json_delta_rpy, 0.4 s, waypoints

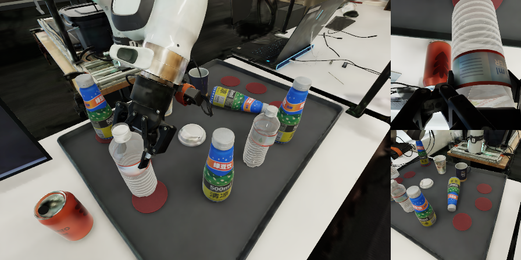R 674 -304 162, 17 -61 -77, 96 27 -1, 63. Camera 943 -350 477, -55 44 -71, 64 77 -1

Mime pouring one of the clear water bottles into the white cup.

{"arm": {"position": {"x": 12.2, "y": 3.1, "z": -22.6}, "rotation": {"roll": -1.8, "pitch": -1.0, "yaw": 2.6}, "grip": 0.27}}
